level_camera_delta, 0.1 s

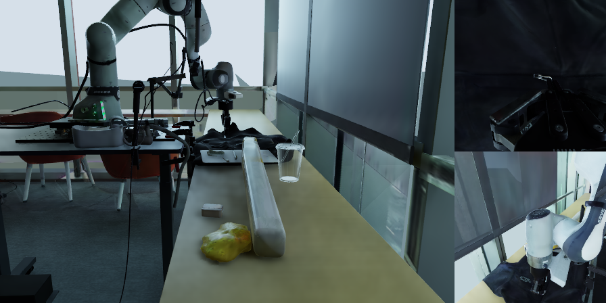R -5 313 1870, 2 100 0, -17 0 99, 6. Camera 365, 0 22 98, 100 0 0

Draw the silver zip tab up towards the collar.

R493508545500501503494
